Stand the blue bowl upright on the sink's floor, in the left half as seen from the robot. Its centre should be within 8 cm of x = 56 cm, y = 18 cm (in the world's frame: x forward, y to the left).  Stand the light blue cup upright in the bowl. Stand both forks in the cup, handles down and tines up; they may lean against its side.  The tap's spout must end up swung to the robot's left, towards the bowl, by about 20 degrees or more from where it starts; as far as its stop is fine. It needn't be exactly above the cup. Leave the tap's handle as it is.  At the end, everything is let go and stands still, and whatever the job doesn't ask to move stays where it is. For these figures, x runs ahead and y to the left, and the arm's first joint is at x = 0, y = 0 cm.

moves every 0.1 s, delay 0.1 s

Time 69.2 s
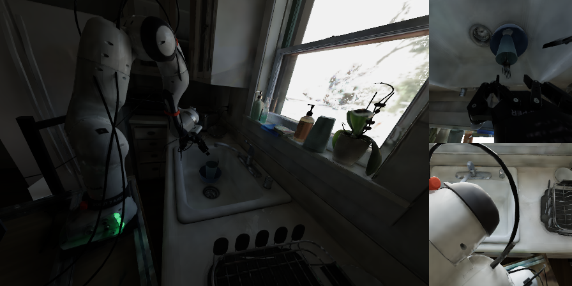C525 R502617456564576508484503599070e443480377

hold
hold
hold
hold
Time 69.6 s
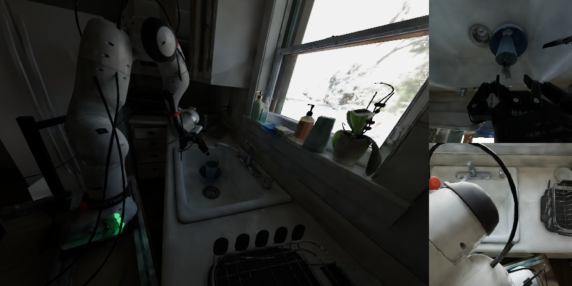C525 R502618456564576508484503599070e444480378

hold
hold
hold
hold
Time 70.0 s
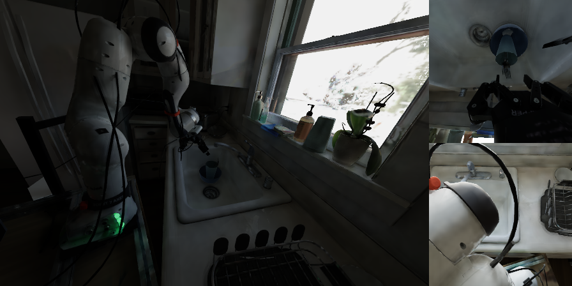C525 R502618456564576508484503599070e444480378

hold
hold
hold
hold
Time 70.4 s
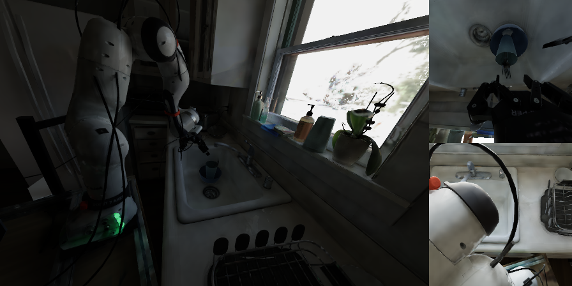C525 R502618456564576508484503599070e444480378

hold
hold
hold
hold
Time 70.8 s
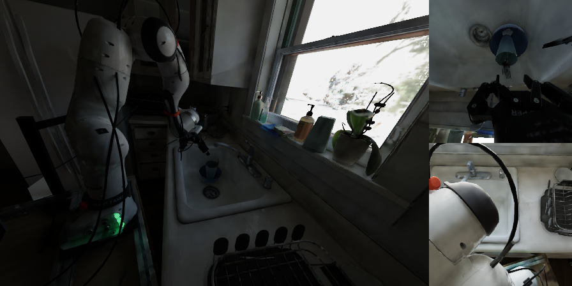C525 R502618456564576508484503599070e444480378

done
